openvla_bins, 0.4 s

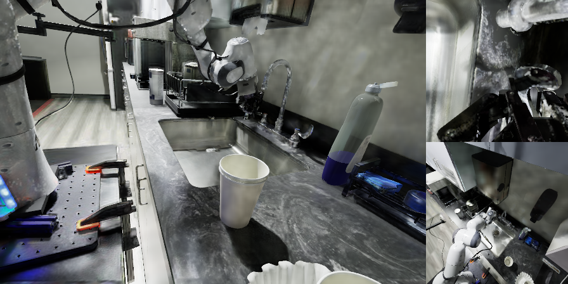R 192 -134 957, 30 64 71, 76 -61 23, 21. Camera 291, 11 -91 -39

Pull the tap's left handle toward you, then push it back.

139 125 131 133 134 139 60
